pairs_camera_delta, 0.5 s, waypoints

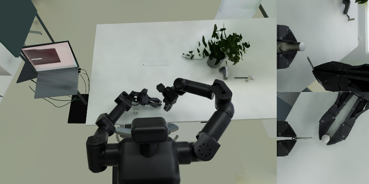R 225 134 1292, 3 52 85, 83 -48 26, 6. L 176 96 1369, 91 25 33, -5 87 -50, 19. Camera 1266, -1 -50 -87

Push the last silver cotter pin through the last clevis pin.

R: position x=-4 y=-2 z=+8 rotation rx=+0.0 ry=+0.6 rz=+2.0 grip=-6 | L: position x=+1 y=+2 z=+1 rotation rx=-0.1 ry=-0.1 rz=+0.2 grip=-19
